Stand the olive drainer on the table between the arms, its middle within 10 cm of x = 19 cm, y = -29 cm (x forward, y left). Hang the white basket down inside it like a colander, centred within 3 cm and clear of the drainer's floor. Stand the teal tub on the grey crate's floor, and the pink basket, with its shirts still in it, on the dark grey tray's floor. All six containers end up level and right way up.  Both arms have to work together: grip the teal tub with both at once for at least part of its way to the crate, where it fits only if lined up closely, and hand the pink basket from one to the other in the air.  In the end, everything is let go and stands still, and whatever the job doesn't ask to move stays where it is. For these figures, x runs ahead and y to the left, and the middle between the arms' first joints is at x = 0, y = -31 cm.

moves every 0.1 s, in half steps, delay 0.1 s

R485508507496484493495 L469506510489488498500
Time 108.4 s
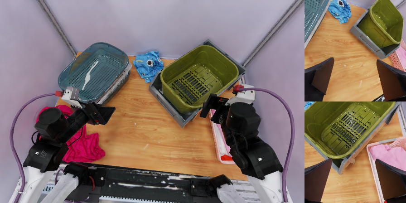C565 R560638312512543589598508482088 L451643314551526582580449467088

R470518514493466487495 L441514520478474494500
R450532525487442476489 L399522535463456491489
R435540534483424469492 L380520541454448487489
R424540538485412464487 L370512543450444484486
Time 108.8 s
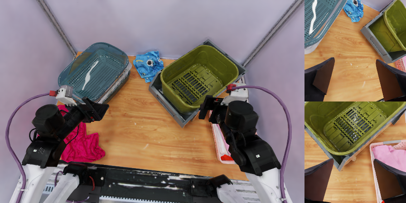C565 R556641313502548587600503497079 L440648318537536586583446487082

R418534539487404464492 L372512541449444482493
R416520538491400465487 L373518536447444480489
R418506539493400467492 L374520534447442480493
R418502537493398467487 L370522533447440482489
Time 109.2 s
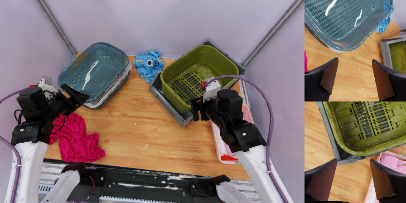C565 R546652318476562574592490538065 L418653326513558580576442529068

R419510533493398467491 L364518534448436486493
R431512520494412473490 L385516526455444489492
R445510509495426476500 L405512515462454492500
R461496498499448486500 L447504499476470495500
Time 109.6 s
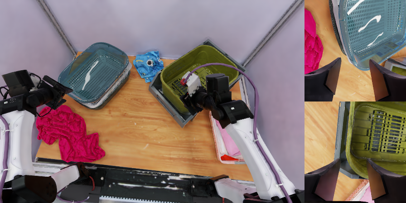C565 R537657325458572555567484572052 L399657333497577564559449563057

R473482495503466493500 L472494491487482498500
R483478495506480499500 L486488491496490499500
R487478497506486501500 L491484494500492500500
R485478499506490501500 L489482498502494502500
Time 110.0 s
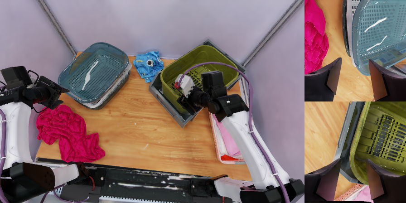C565 R535658324454576547555482582050 L396659333494582557553454571056

R487478498504492501500 L490480500502494502500
R488478500505492503500 L490482500
R492484500504494501500 L492486502
R496494499 L496496499
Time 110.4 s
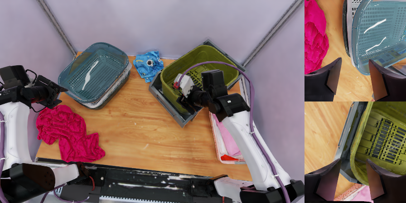C565 R533656324452574547552481583050 L394657333492581558551454572056

hold
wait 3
L506516507
L509532514
R503522504 L515556523502498502500
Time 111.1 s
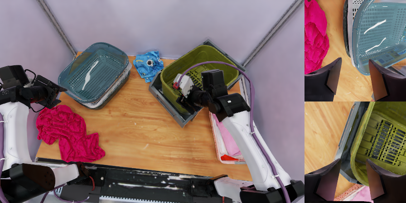C565 R533656324452574547551480584050 L394657333492581557551454573056

R504542507500498502500 L523580532
R507574513500498502495 L526586538502498502493
R509598514500496502495 L523576544505498503493
R510594520503496504493 L515566546507498503489
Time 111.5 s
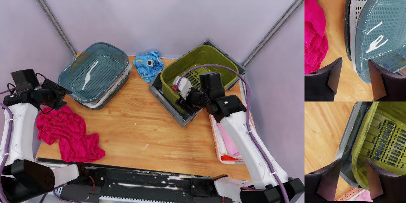C565 R532662324451575545549482585048 L397667335491582556550455574052

R510580527507498503500 L513566542505498503494
R508558529509500502495 L511556533503500504493
R505550525507500503500 L510546527
R506538519 L510534518
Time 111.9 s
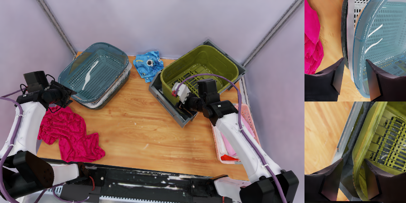C565 R533672325450574545548481585041 L398674340490581557549454574042

R507528513 L509528513
R508524509 L510526508
R509524504 L509526504
R509526502496502501460 L511526502498502498460
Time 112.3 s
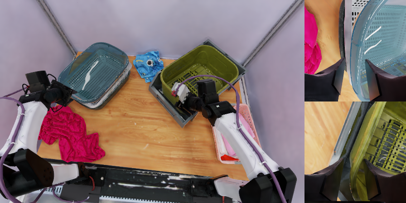C565 R533673327449572546548479585041 L398674341488580559549453573041

R510526500496502499460 L511528502498502498460
R510524498496502499474 L511524502498502498473
R505524493493500497488 L508522498496502499482
R503522493493500497488 L507520496495502497482
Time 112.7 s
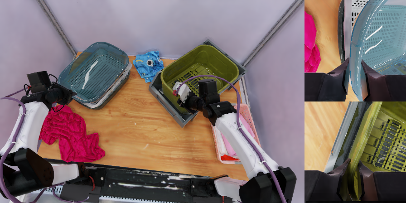C565 R534673328449572548549479584013 L398675342488579560550453573020

R502522491493500497488 L507518494495502497482
R505476503513498493490 L509490496497502495490
R507430513532496487490 L510464498501502494490
R509384516536496485490 L511424496498500492490
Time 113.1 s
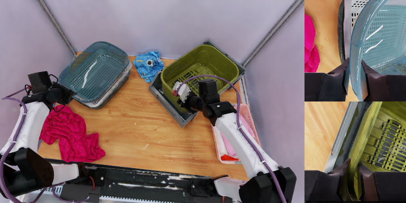C565 R534673328449571548549478584013 L398675343488579560550452572020

R514336518538496486490 L513386495498502488490
R511296516536498488490 L496358501498502488490
R508268517539498492490 L477338509502502489490
R506268519540498494490 L466364513504502491490
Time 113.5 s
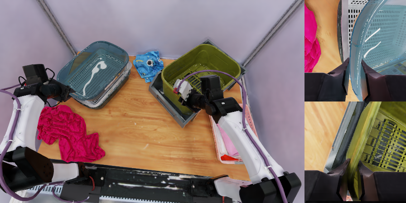C565 R535663327451574547547477585014 L398666343490583554549456576020

R508280519539498492490 L456402507505502493490
R506316517529500494490 L473440495503504493490
R504350509521500494490 L492454491505506495490
R503376504513502495490 L504448497511508496490
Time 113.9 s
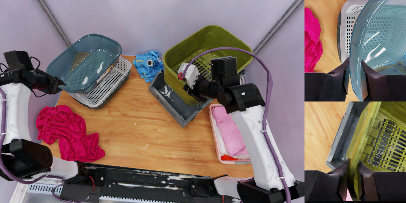C565 R535639328451571550547474584013 L392659344490586550546459579020

R502388500509502496490 L505436503518508498490
R500402498512504500490 L502432510522506498490
R500414498513502502490 L502432512522506500490
R500428498518502500490 L500434512522504500490
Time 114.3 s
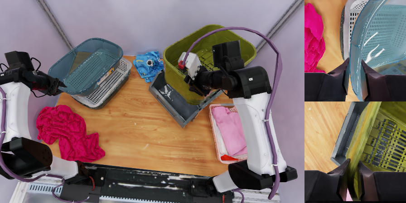C565 R534632328452576544548481586013 L392659343493587548546460579020

R500430502523500501490 L499448506518502500490
R500432510529500500490 L500462502513502502490
R499428515535500501490 L500476500508500500490
R501428516535500501490 L500488502
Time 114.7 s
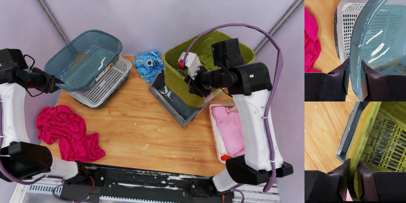C565 R534632326452578539549487586013 L392652344494583555547454575020

R502428518535500501490
R502430518535500499490 L498506500
R504434518533500499490 L496506501
R503448514526500499490 L496506501
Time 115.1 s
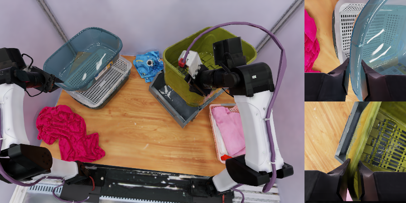C565 R534629326452576543549483586013 L393651344494582556548453574020

R504466509518500500490 L498506500
R505480503512500500490 L498506500
R502492502506498499490 L498506502
L498506502
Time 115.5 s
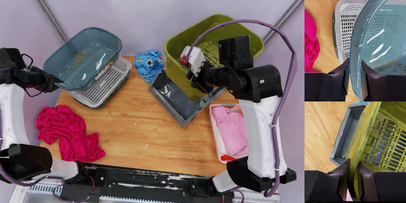C565 R534623327452572551550474583013 L393651344494582556547453574020

R499510504 L498506502
R497512505 L498506502
R499512504 L498506502
R499512504 L498506500
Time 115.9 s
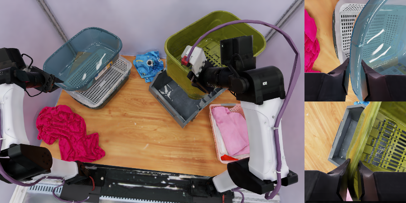C565 R534622327452571552549473583013 L393651344494582556547453574020

R497512505 L498506500
R499512504 L500506500
R499512504 L500506500
R498512502 L500506500
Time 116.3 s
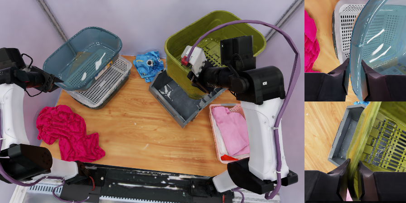C565 R534622327452571552549472583013 L392651345494582557548452574020

R498510502 L500506498
R498508500 L500506498
R498504500 L500506498
R500502498
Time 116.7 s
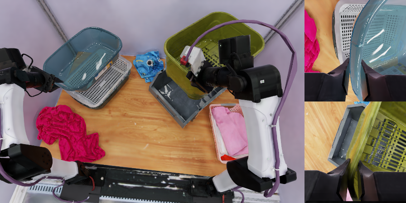C565 R534623328452572551548473583013 L392651344494582556547453574020

hold
R499500496
R499500496
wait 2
R478500472
R456502446500498502490
R424502407
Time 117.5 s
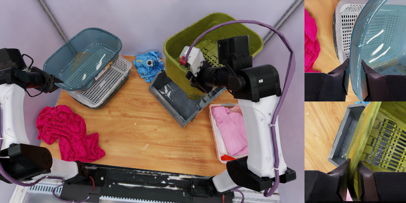C565 R533625328452573549547474584013 L392651344494583556547453575020

R404486379504500509490
R398468372511504512490
R402462381515510513490
R409472396515516511490
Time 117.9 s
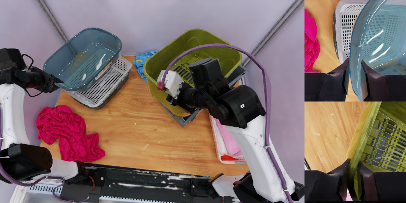C565 R516628307447574540538478590013 L392651344494583556547453575020

R413488405510522508490
R414502409507526505490
R416506409507528503490
R416510411507532503490
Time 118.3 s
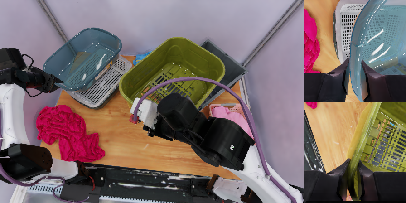C565 R497626286442571540533476591013 L392651344494583556547453575020

R416518417509534502490
R413534424510542498490
R410542429512546498490
R413548434514554497490
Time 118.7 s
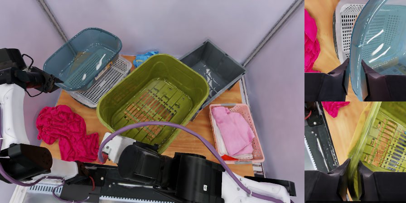C565 R480629265441571540534477591013 L392651344494583556547453575020

R421552443516558499490
R439564461518566496490
R459576478521572492490
R484588499518576488490
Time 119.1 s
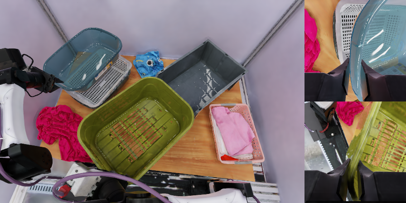C565 R460639249446570546546479586013 L392651344494583556547453575020

R503596514517576484490
R527604533514578481490
R544604544514580477490
R555588550514570477490
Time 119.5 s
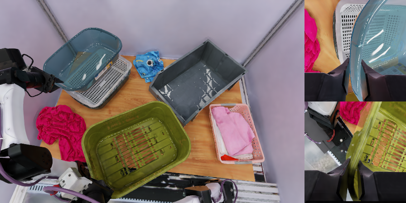C565 R449655244460573555569484571013 L392651344494583556547453575020

R564572552514560477490
R574538552518544476490
R575516546518532478490
R567512539516526478490
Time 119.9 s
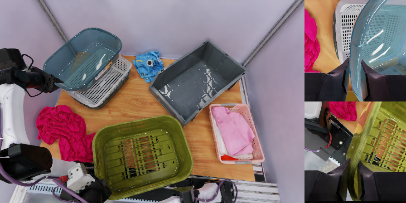C565 R448664245471574561581485556013 L392651344494583556547453575020

R566512532516520476490
R565514530513518475490
R565514530513518475490
R564514526511516473490
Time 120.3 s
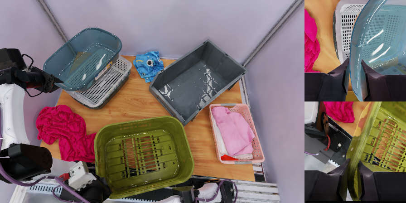C565 R449664246472573563584486553013 L392651344494583556547453575020

R562514522511512473490
R555514517509508474490
R548514513509502474490
R543508510507500474490
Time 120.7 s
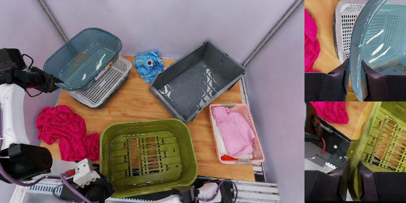C565 R452665248478572566587484546013 L392651344494583556547453575020

R537504509507496476490
R532500508506496478490
R526492507505496485490
R520486506504496489490
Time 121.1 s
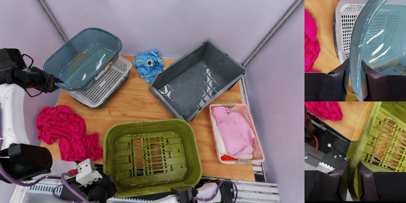C565 R455668249484573567587478545013 L392651344494583556547453575020

R511486506505496493490
R505488503504496497490
R502494502
hold
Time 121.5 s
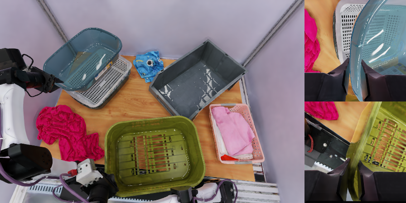C565 R456666250485572568585474546013 L392651344494583556547453575020

hold
hold
hold
R494522499502498500490
R486542501504496499490
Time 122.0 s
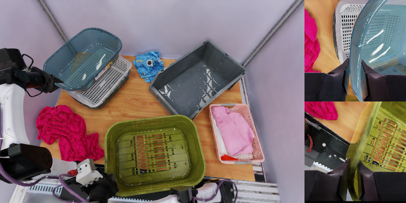C565 R457666250485572568585473546013 L392651344494583556547453575020

R486556501
R482552500502498508490
R479530498501500514490
R479510498499500516490
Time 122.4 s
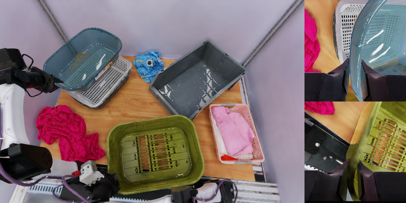C565 R457676250489571570582467547013 L392651344494583556547453575020

R478518490493504518490
R476524482487506517490
R474530475481508518523
R471536467476510521523
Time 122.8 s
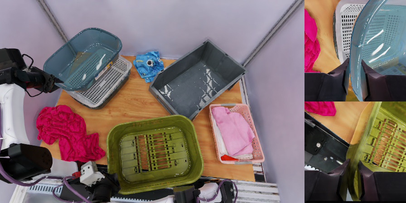C565 R457676250487570570582468547014 L392651344494583556547453575020

R466514464476512521522
R459492459474512522500
R448442457471510539500 L528494496500504502490
R444410456468510553500 L553490491500508502490
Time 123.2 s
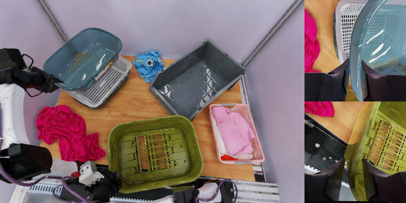C565 R456672251487570570582468547036 L392651344494583556547453575020

R487410497467524558500 L591484484500512502490
R521406534466538564500 L621474473502518502490
R554408573465550568500 L634462465504518501490
R566410601464560575500 L632454459506514501490
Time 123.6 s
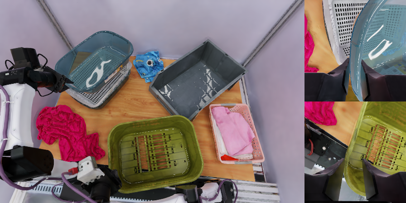C565 R460659254484569570588478542036 L406652344498584555554454571020

R561422608465562579507 L626460456504512501490
R549442600465558577506 L622470457502510502490
R540458596464554575507 L620478457498508502490
R535464599466552574500 L620482457498508502490
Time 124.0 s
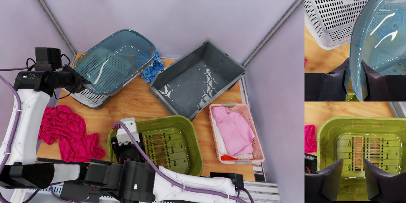C565 R481644278491568573599499513042 L428647341506581558562452562020

R532464606469552578505 L618478458500508502490
R533458610473550579500 L617472464502508500490
R529458612478548582500 L592468473504504499490
R526456617480546584500 L571466486506500499490
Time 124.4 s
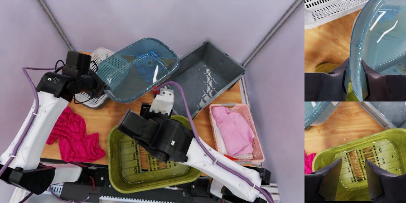C565 R499637299501571570597516482047 L451647334512583554569454555020

R521450624485546585505 L532474498504494501490
R519442633491544588505 L502482502505490503490
R515442642496544589506 L489484504503490504490
R514460646494542583500 L488482502505492503490
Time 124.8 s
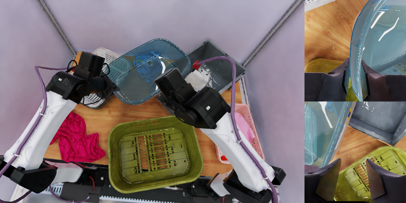C565 R518630318507574567582534454052 L458646333514583554570453554020

R493474626495532575500 L490482502505494503490
R478480604495522566500 L492480502505496503490
R453486561499508557500 L492482502505496503490
R435482534502500551500 L496486501
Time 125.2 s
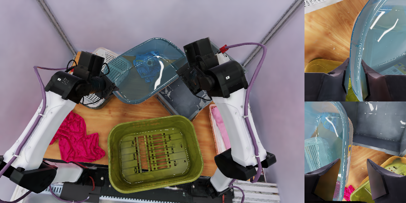C565 R531628336510576564562545436054 L457645333512583555569453555020

R430484518503496546500 L498494500
R431482520505496544500
R431478524509496543500
R432476526508496541500
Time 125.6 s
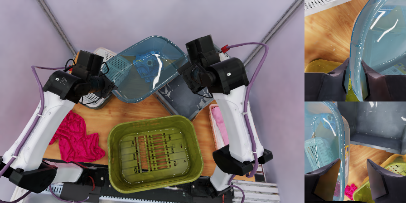C565 R531629336509578562560545434054 L457644333511582556569453556020

R434476528510494539500
R440478527509494535500
R449486521508494527500
R460490516506494521500
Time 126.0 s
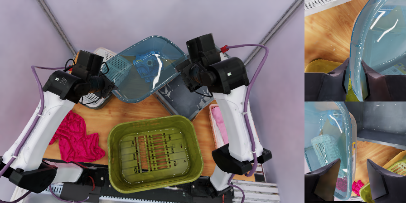C565 R527627338501577563554553435054 L457644333511582556569453556020

R470496512503494514500
R481502506502494508500
R490502500
R498504498
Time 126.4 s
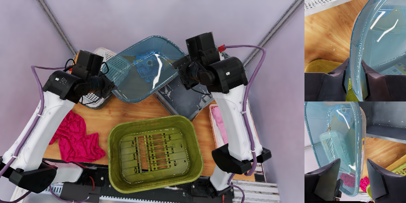C565 R522626340494576565551558437054 L457644333511582556569453556020

R503496493
R505496493
R505494493
R505494493
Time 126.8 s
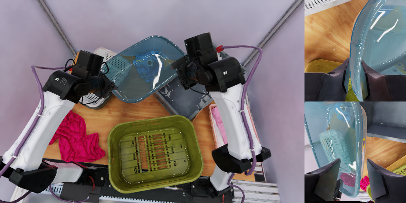C565 R522627341493576564551558437054 L457644333511582556569453556020

R507490493
R507490494
R507490494
R505492497
